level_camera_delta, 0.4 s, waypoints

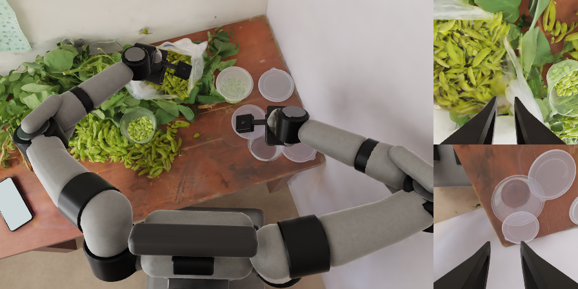R 166 977 323, 1 100 0, 4 0 100, 33. L -171 1048 528, -1 100 0, -21 0 -98, 20. Camera 1186, 1 96 29, 100 -1 0

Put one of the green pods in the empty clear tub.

R501502498501499500501 L506506523499503499501
